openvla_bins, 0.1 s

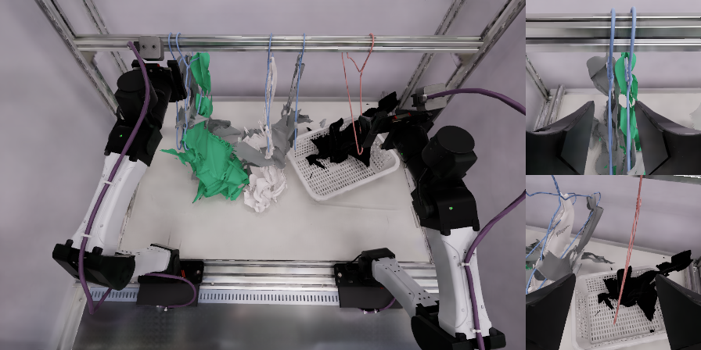R 269 -135 648, -22 -84 49, 98 -19 11, 88. L -232 -256 722, 3 -86 51, 100 1 -3, 45. Camera 957, -1 -50 -87

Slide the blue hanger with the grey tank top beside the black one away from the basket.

128 128 128 128 128 128 255 127 125 134 127 127 126 102
